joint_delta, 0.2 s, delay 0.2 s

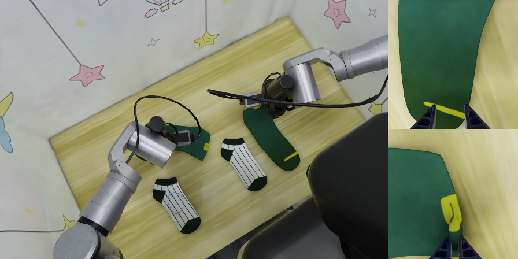R joints -62 -65 84 -110 -55 57 -84, 340 -233 29, 19 7 -98, 90 -40 14, 9. L joints -62 52 -70 -95 60 63 142, 419 156 55, 18 -12 -98, -88 41 -22, 27. Camera 177 166 1002, 22 -14 -97, -55 -83 0

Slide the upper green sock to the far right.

R502502502499504499501491 L491499488504506499531501
